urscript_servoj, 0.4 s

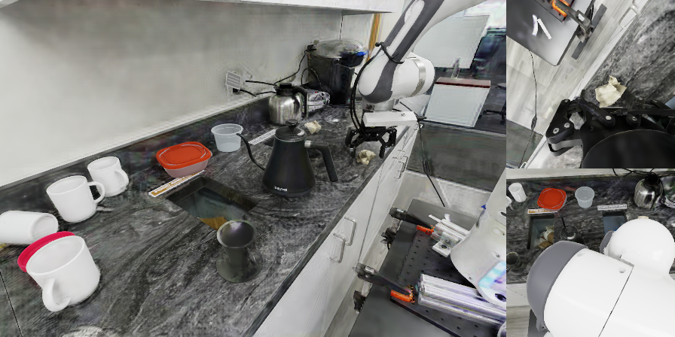R joints -11 1 -22 -153 1 154 20, 344 -227 5, -1 0 -100, 81 59 -1, 87. Camera 143 576 401, 58 -65 -50, -76 -65 -4
servoj([-0.1962, 0.0242, -0.3785, -2.6789, 0.0180, 2.6933, 0.3417])
rq_move(1)

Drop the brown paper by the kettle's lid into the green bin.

servoj([-0.1972, 0.0160, -0.3775, -2.6802, 0.0196, 2.6890, 0.3391])
rq_move(0)
